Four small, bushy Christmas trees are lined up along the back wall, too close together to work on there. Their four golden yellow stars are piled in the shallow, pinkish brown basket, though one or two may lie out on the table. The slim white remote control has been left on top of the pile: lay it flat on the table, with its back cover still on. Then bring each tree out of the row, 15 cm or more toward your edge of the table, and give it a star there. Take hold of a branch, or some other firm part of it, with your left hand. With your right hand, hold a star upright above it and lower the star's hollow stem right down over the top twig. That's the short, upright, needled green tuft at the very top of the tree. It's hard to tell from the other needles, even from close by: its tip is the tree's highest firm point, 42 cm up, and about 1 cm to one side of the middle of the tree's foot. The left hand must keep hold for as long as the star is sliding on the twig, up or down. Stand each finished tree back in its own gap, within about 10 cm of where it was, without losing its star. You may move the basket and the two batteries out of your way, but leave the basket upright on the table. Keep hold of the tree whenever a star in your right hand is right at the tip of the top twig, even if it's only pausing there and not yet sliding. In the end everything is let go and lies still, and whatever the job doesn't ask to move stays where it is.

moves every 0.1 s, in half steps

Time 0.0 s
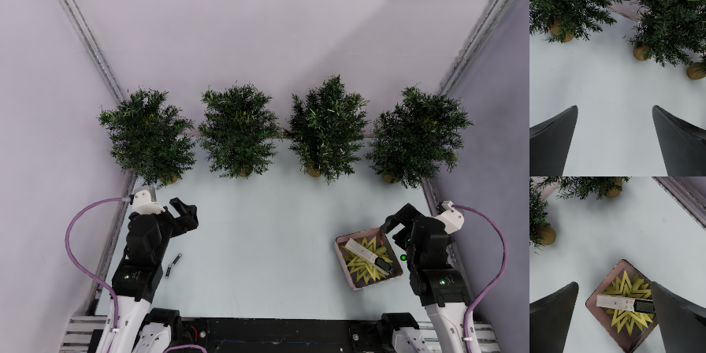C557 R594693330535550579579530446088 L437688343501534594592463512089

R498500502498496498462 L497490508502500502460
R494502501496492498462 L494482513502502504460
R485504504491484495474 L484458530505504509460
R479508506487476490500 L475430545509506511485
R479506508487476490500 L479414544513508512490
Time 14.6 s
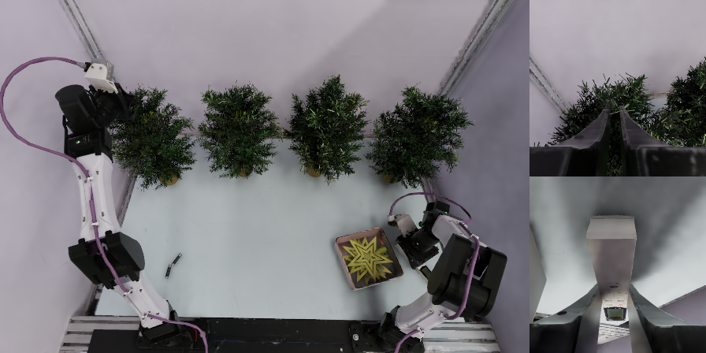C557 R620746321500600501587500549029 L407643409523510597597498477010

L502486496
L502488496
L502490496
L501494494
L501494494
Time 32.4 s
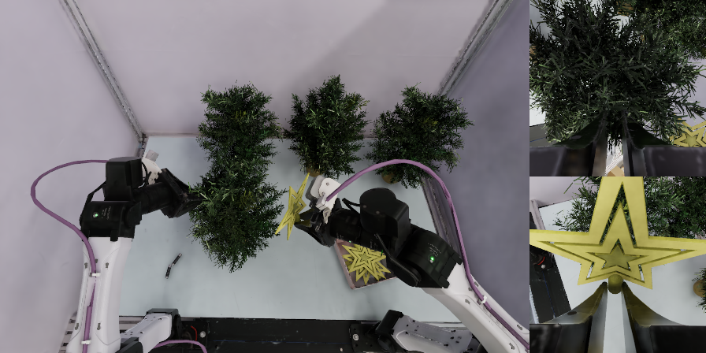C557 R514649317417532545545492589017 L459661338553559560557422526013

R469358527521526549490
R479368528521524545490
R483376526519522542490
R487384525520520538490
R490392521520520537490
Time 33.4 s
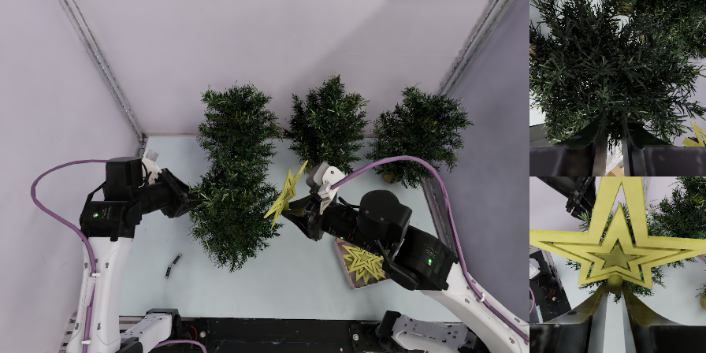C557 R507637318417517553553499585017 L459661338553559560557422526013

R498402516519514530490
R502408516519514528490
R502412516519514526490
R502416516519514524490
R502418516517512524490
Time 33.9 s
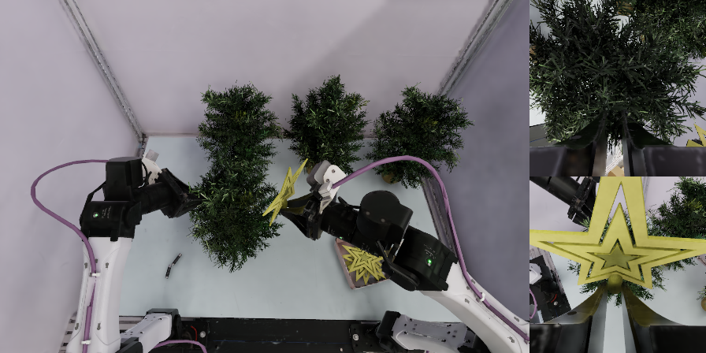C557 R507636318417515554554500584017 L459661338553559560557422526013

R504418517517512524490
R504418517517512524490
R506424515518512522490
R505442511514508518490
R501466508509506511490
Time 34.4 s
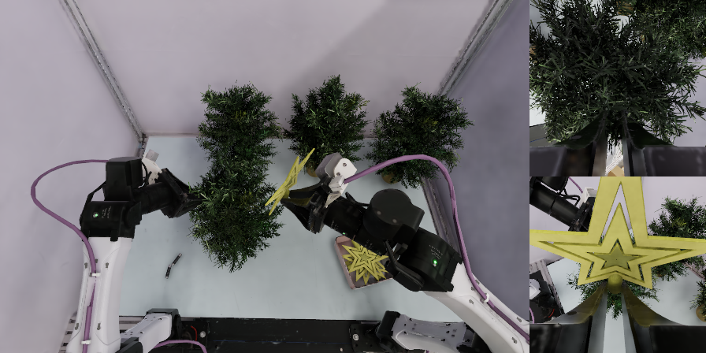C557 R507627320419504558558500581017 L459661338553559560557422526013

R500482504505502507490
R500492502
hold
hold
R498506498
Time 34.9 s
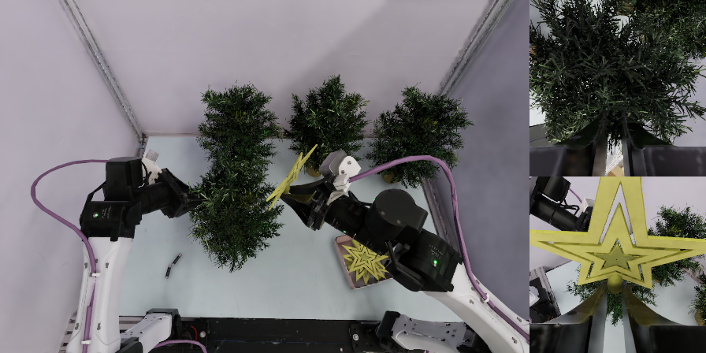C557 R507625321419501559559500581017 L459661338553559560557422526013

R498506498
R498506498
R500506498
R500506498
R500506500
R500506500
R489506507
R480508514
R456510531498500496490
R434506545
R434498547
R432494547
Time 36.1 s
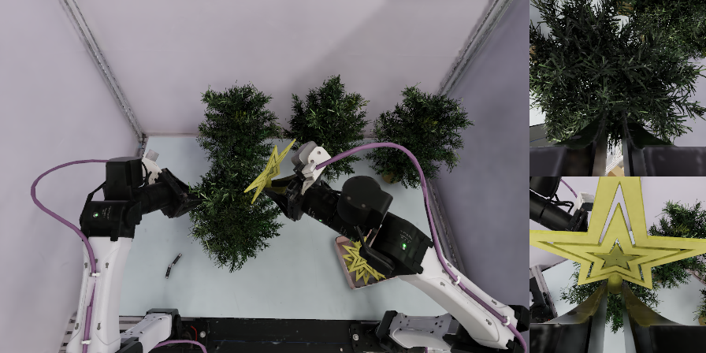C557 R497630327420507559559500581017 L459661338553559560557422526013

R434488545503500506490
R430478548505500509490
R443480540505502509490
R447486538505502509490
R454490533505500509490
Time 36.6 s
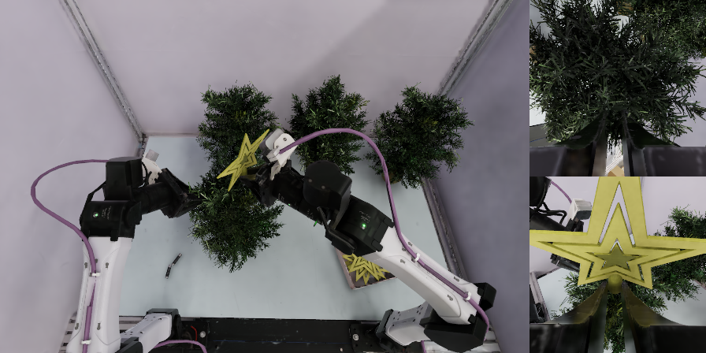C557 R485632336419506559559500581017 L459661338553559560557422526013

R454484531505500509490
R459486527505500509490
R469486521505500509490
R478490514505500509490
R483488510505500509490
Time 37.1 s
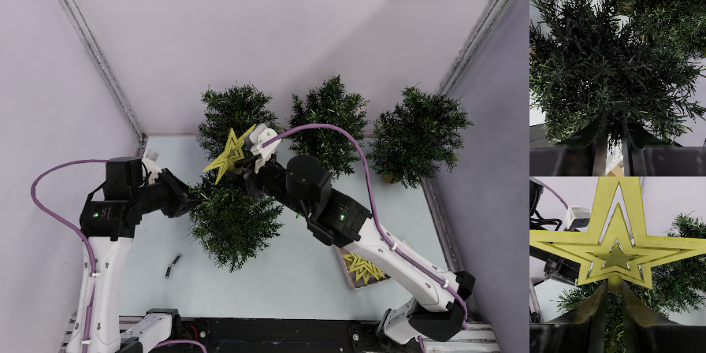C557 R479633340419504559559500581017 L459661338553559560557422526013

R485492510503500506490
R483502512
R483508512
R487506511
R491506507
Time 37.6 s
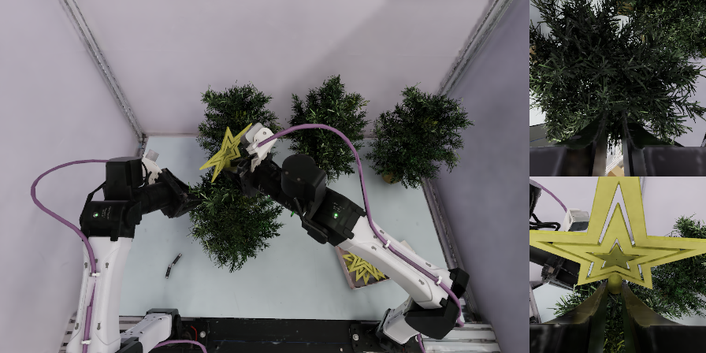C557 R477633342419503559559500581017 L459661338553559560557422526013

R494506503
R496508504
R496512502
R498508502
R498504500
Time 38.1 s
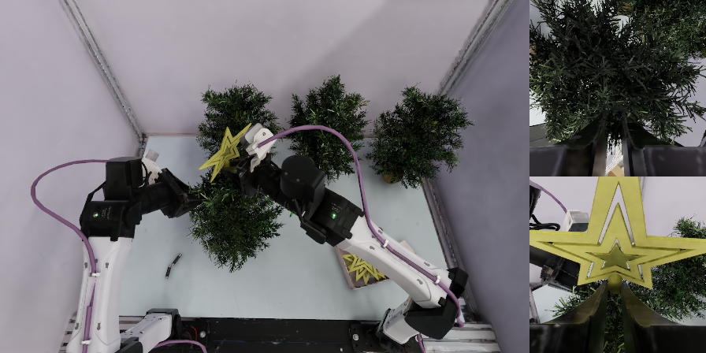C557 R476634342419502559559500581017 L459661338553559560557422526013

R498504500
R498504500
R498506500
R500504500
hold
hold
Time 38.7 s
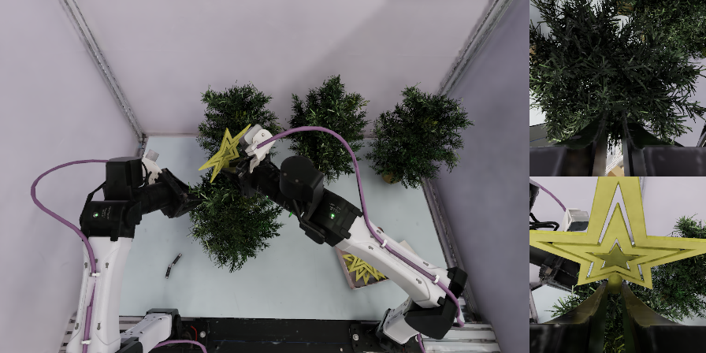C557 R476635343419502559559500581017 L459661338553559560557422526013

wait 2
R502498498498500498490
R504498496497500494490
R507498493492500483490
R509498491489500475490
R507498491489500475490
R507520493487500472490
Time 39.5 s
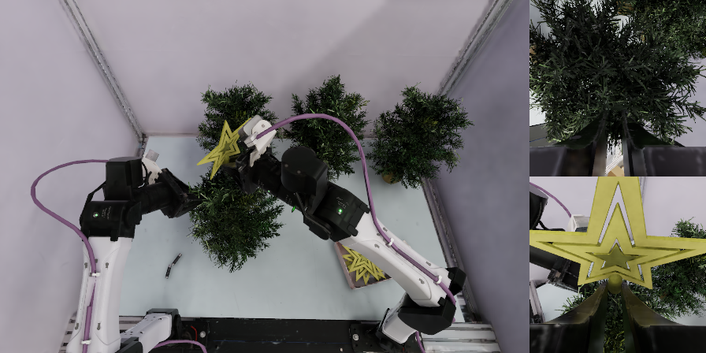C557 R477629341419506559559500581017 L459661338553559560557422526013

R504540496487500472490
R502544502491500477490
R500536502494500483490
R502524502497500488490
R500516502499500490490
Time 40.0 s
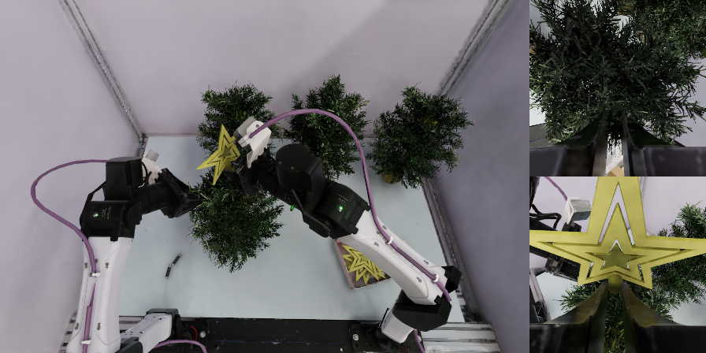C557 R478633340420516558558500581017 L459661338553559560557422526013

R500510502501500492490
R500504504
hold
R502494500
R500494500
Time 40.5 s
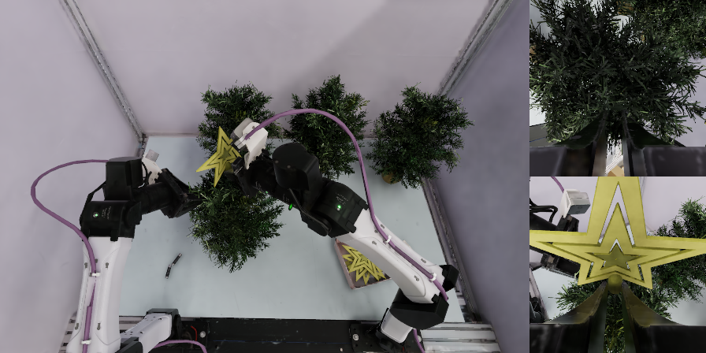C557 R477635341420519558558498581017 L459661338553559560557422526013

R500496500
R500496500
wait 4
R500500500
R500502502
R500510502
R500520502
R500530502
R504528498
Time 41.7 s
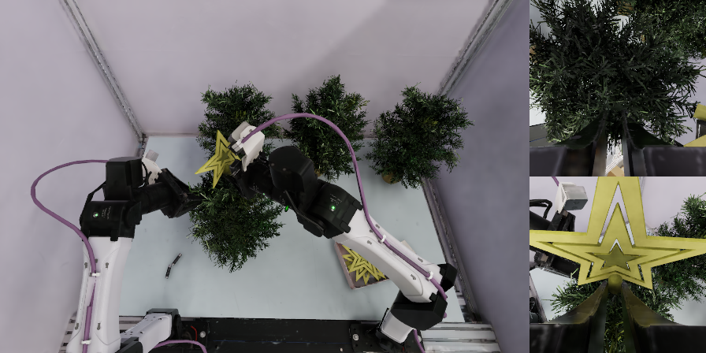C557 R476638342421519558559497581017 L459661338553559560557422526013

R509514495
R506520497
R504518496
R504516496
R504520496
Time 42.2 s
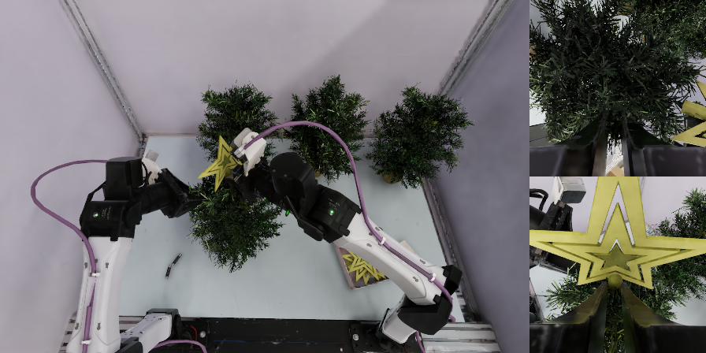C557 R477642341421519558559497581017 L459661338553559560557422526013

R504514496
R504516496
R504518496
R504518496
R504514496
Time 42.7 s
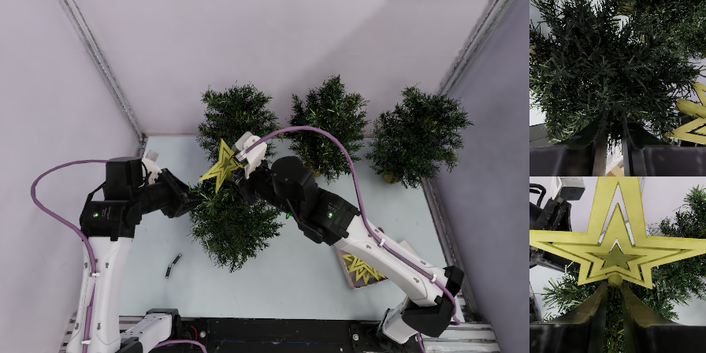C557 R477644341421518558559497581017 L459661338553559560557422526013

R502510496
R504510496
R504510496
R504510496
R504508496
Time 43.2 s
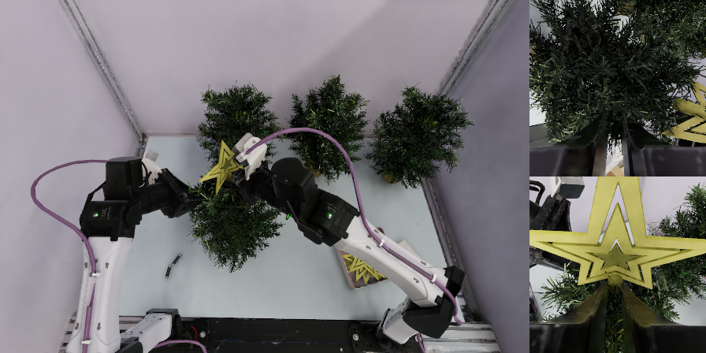C557 R477645341421518558559497581017 L459661338553559560557422526013

R502504496
R502502496
R502502498
R502502498
R504502498
R504502498
R504502498
R502502498
hold
R502502500500500500518
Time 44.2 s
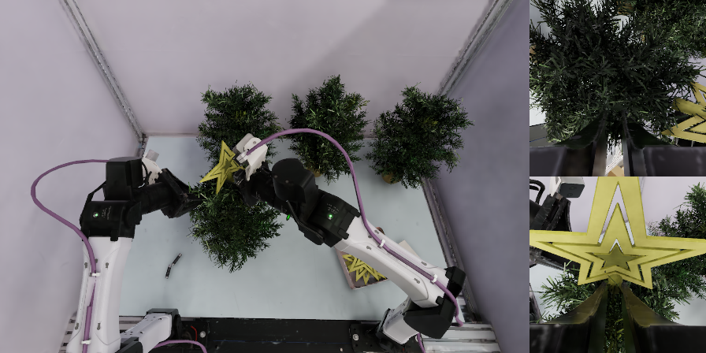C557 R477645341421518558559497581017 L459661338553559560557422526013

R502502500500500500518
R502502500500500500517
hold
R500494502
R500494502
R500494502
R504494498
R509494495
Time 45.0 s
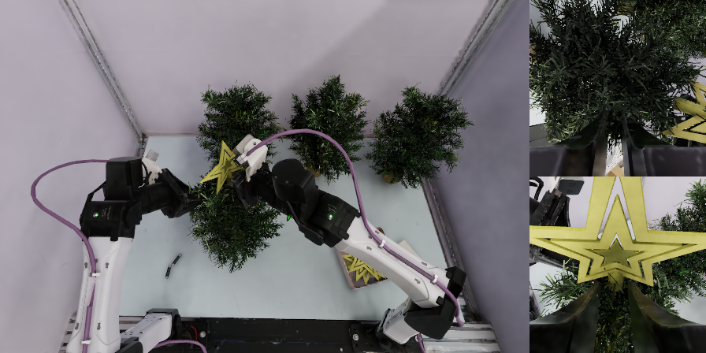C557 R478646341421519558559497581034 L459661338554559560557422526013

R531490479
R550486465
R572482470500504500500 L498496500
R585480478500506500500 L498494500
R571488492498508500500 L498492502
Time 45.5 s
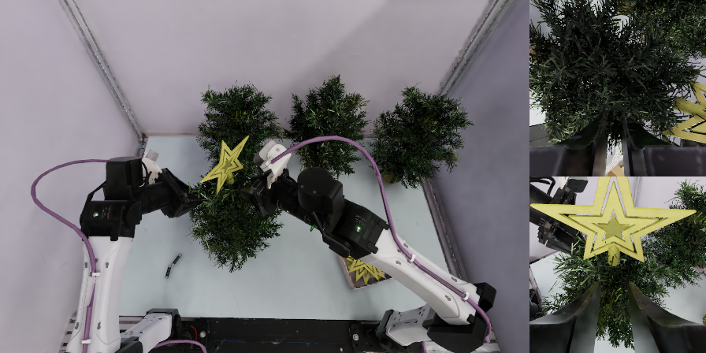C557 R489641335421516559560497580034 L459661338554559560557422526013

R571506516496512496500 L498488500
R567518534495514493500 L498482498
R571526546493516493500 L498478498
R554524536493510493500 L498478496
R555514532494510495500 L499474494
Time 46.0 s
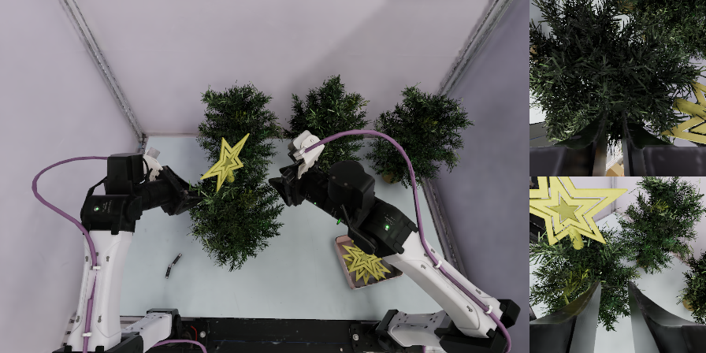C557 R504640341429517568569498573034 L459661339554561558558423527013

R554508534496510498500 L499472492
R565506544496512498500 L499470492506498499490
R556508539496510498500 L499470494508498499490
R554508538496510498500 L496470496508498499490
R554508538496510498500 L496470498508498499490
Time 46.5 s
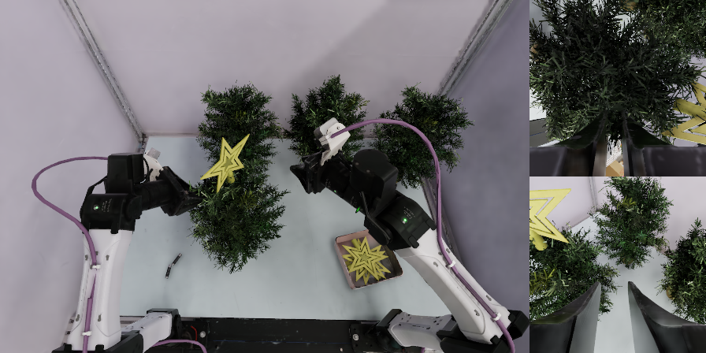C557 R517639348436517575576499565034 L460661338554562557558424529012

R563506545496512498500 L496470498510498499490
R556504541498510498500 L498472500512498499490
R556500539500510498500 L498474504512498499490
R556496537500510498500 L497474506512498499490
R568494542502512500500 L497478506512498499490
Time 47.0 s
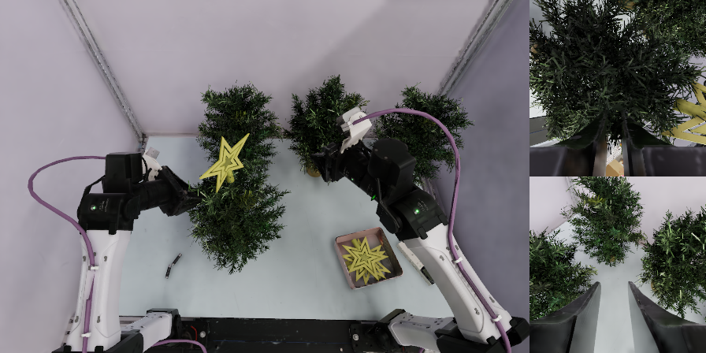C557 R530640357445518581583499556034 L460659338554562557558424528012

R556494537502510500500 L498484504510498499490
R556490535502510500500 L498490504506498499490
R556490535502508500500 L500494504
R568488540504512500500 L499498506
R560488537504510500500 L500502504
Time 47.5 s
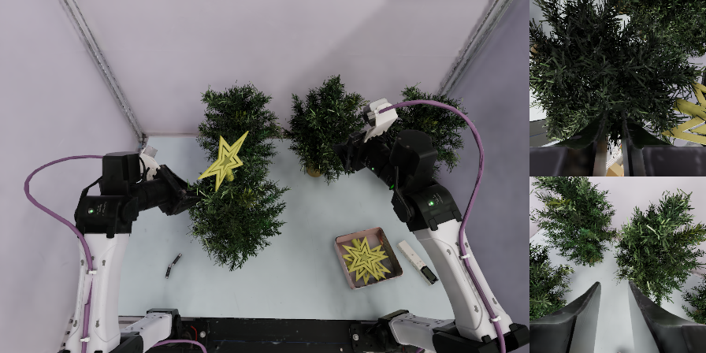C557 R545640364455518587589500546034 L460657338554560559557422526012

R556486537504510498500 L500502504
R558486539504508500500 L500504502
R569486546504512500500 L500504500
R559492545502510500500 L500504500
R557496545502508498500 L500504500
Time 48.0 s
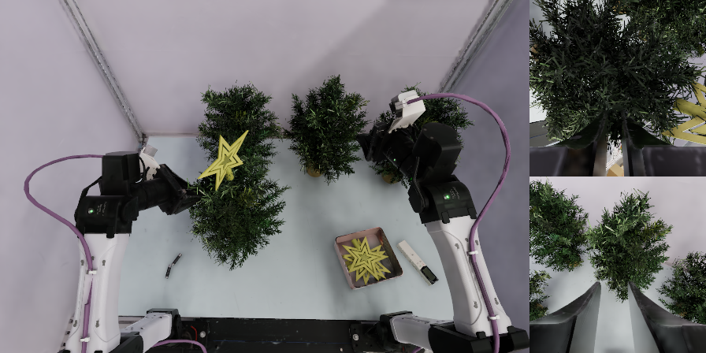C557 R559638369465517592593501536034 L460657338554559560557422526012

R557496545504508498500 L500504500
R571492548504510498500 L500504500
R561490543506510499500 L500504500
R561486545508508499500 L500504500
R563488545508508499500 L500504500
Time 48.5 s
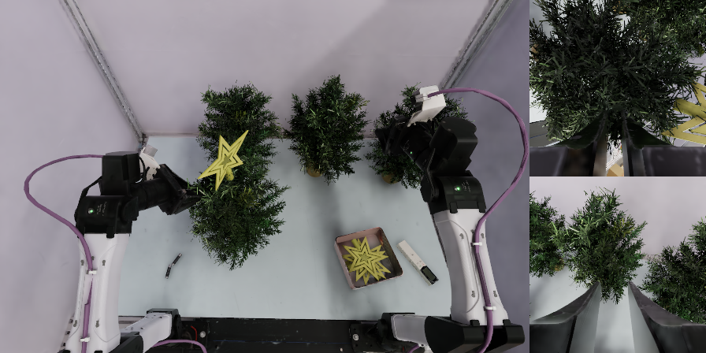C557 R573639374474517595596501527034 L460657338554559560557422526012

R575486549508510499500 L500504500
R565486546508508499500 L500504500
R563488543508508499500 L500504500
R566486542510506499500 L500504500
R579484545510510499500 L500504500
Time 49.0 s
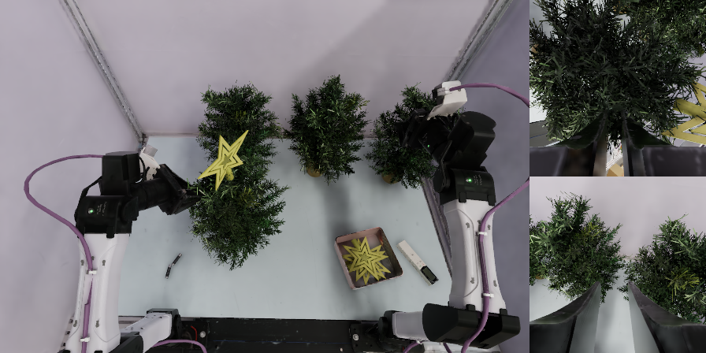C557 R587639379482516597598502518034 L460657338554559560557422526012

R570486542510508499500 L500504500
R568486542510508497500 L500504500
R568488542510506497500 L500504500
R582486544512508497500 L500504500
R574488541510508497500
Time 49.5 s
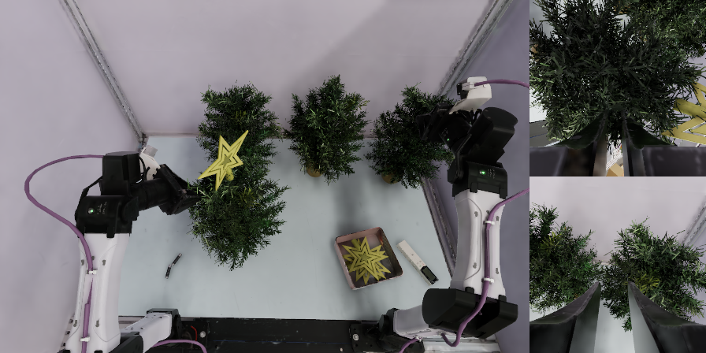C557 R602640384492514599600502508034 L460657338554559560557422526012

R566490538510506497500
R554488534510504497500
R551484532510504497500
R549486530510504497500
R543486529508502499500
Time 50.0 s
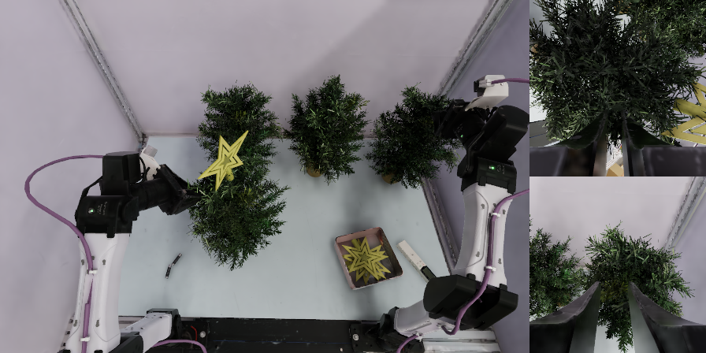C557 R613640387497511599600501502034 L460658338554560560557422526012

R535490526508500499500
R524490523506500499500
R520492520506500499500
R520492522506500499500
R524492523506500499500
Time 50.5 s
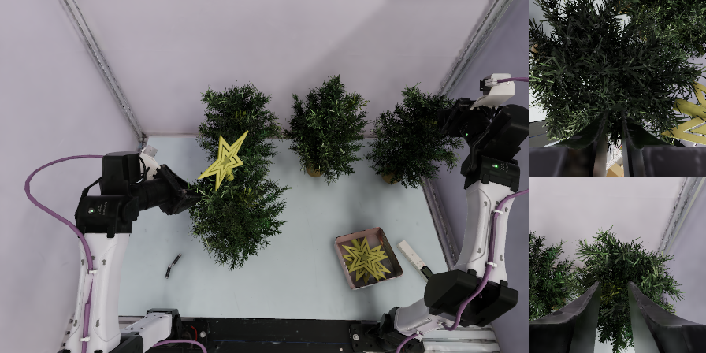C557 R616639388499510600600501501034 L460658338554560560557422526012

R528494523506500499500
R528494523
R522494521
R514492520
R508492517
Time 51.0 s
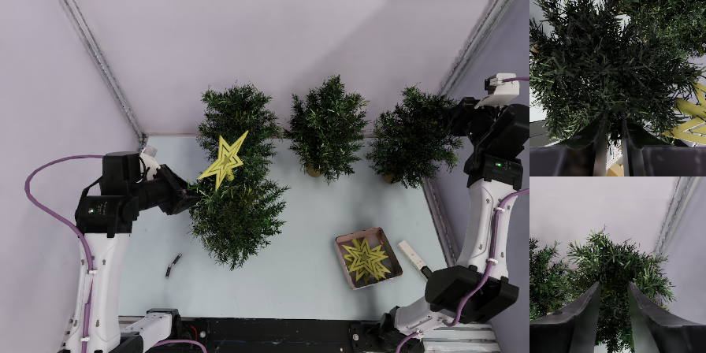C557 R619639389500509600600500500034 L460658338554559560557422526012

R506492517
R508492517
R508492517
R508496515
R505500509
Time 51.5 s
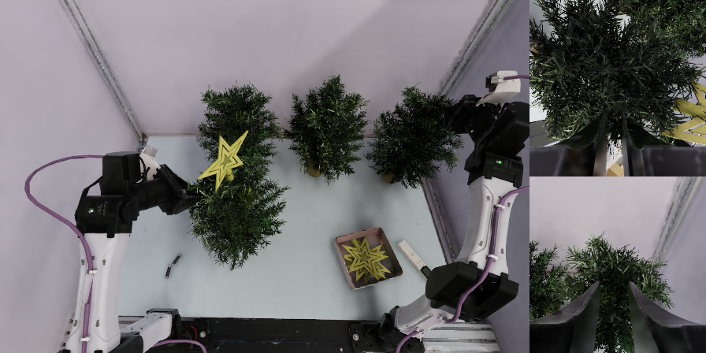C557 R620639391499508600600500501034 L460658338554559560557422526012

hold
hold
hold
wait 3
R499502508 L500492500
R496504518 L500482500
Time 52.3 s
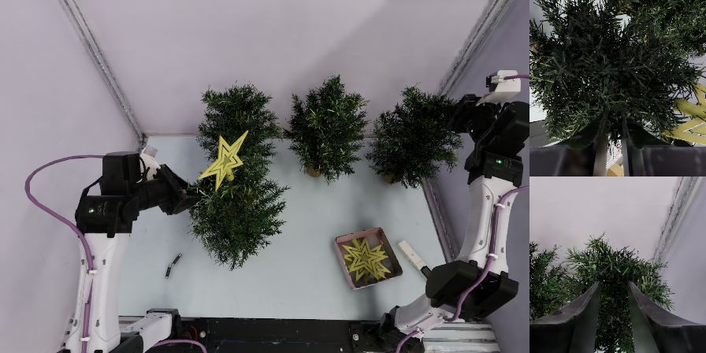C557 R620638392499507600600500501034 L460658338554560559557422526012

R494512538 L494466497500498502490
R492522555 L491446493502494502490
R491532565 L480436484504488502490
R486536567 L470440478506484503490
R492528549 L457464473502474502490
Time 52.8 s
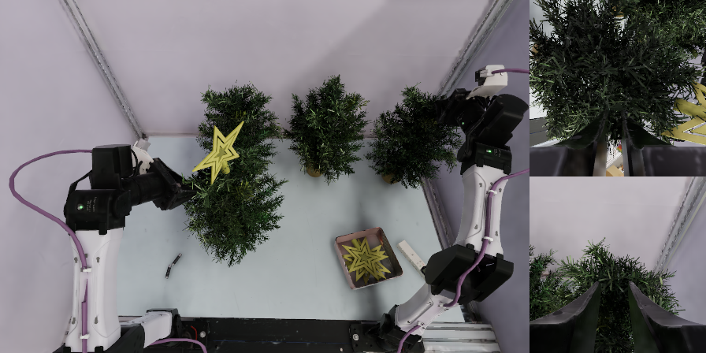C557 R619643402497508600600500503034 L457651338552559561556422528012

R496516536500506500500 L447482472498468502490
R498502520502506500500 L435488466498460502490
R496494514504506498500 L426488461502454504490
R493496509 L419492465502450504490
R493500507 L417498472499448506490
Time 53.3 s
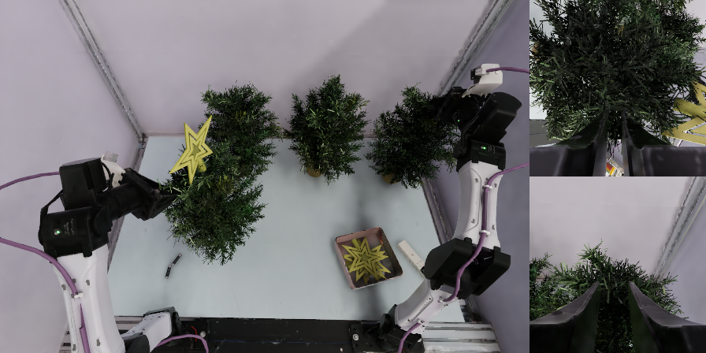C557 R620644404498507600600500502034 L445648333537558572548421539012

R493502507 L415502486498446504490
R493506505 L412504498498446504490
R493506505498502500466 L410504510498446504490
R493506505498502502466 L409498518501444506490
R498506504498502502478 L410492532503444508490
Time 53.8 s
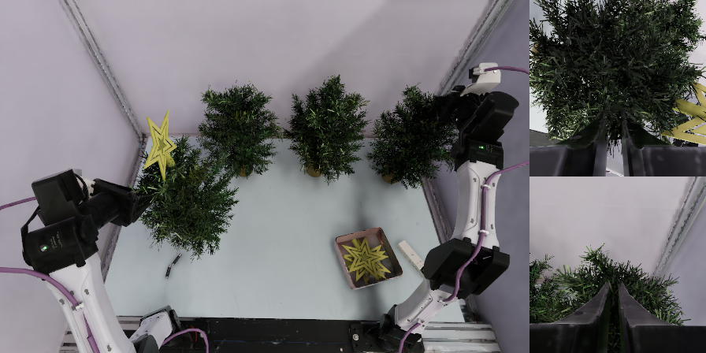C557 R619643405499506600600500501010 L430649333514561578534423554012

R500508502498502502491 L406488546507444509490
R500506502498500502491 L423484542509454509490
R500504500498500502491 L423480560511454509490
R500500500 L422478570511452509490
R500498500 L430478566511458509490
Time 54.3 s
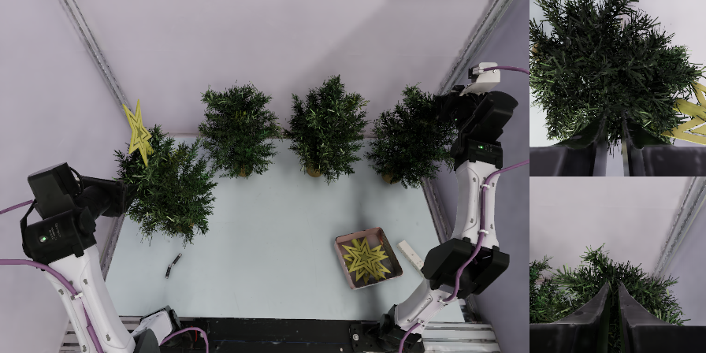C557 R619643405500507600600500500010 L419650341496562578521424561012

R500492500 L433472577513458512490
R498486500 L436462583517458512490
R498484498 L445454578519460514490
R497480494 L446444586520462514490
R497478492 L448436589524462515490
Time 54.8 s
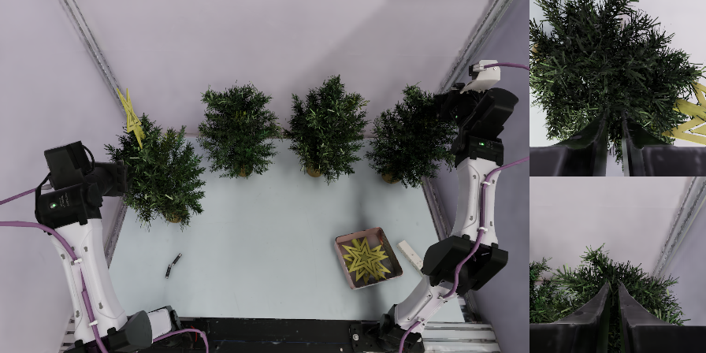C557 R620643407500508600600500500010 L413654354484565574512427567012

R495476489 L450432585524464515490
R495476491 L453434591527468513490
R495476491 L457434594525472513490
R495476491 L462436586525476513490
R495476491 L466434589524478515490
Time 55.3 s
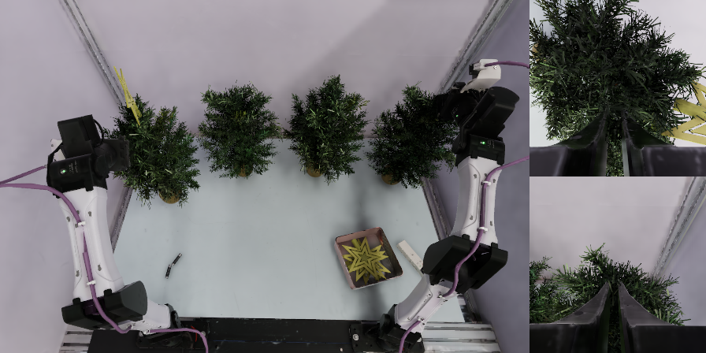C557 R620643406500509600600501500010 L409653371476564573506426567012

R495476491 L470434589523482513490
R495476491 L470432583523484513490
R497478492 L473436573521486512490
R497478494506498499491 L476452550517488512490
R499478494506500497491 L480458532515490512490
